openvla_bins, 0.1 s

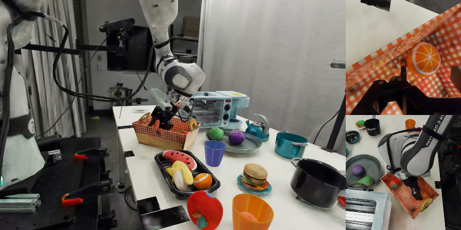R -92 70 809, -59 74 31, -44 -62 65, 65. Camera 349, 5 -96 -27

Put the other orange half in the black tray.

127 130 129 128 128 128 186
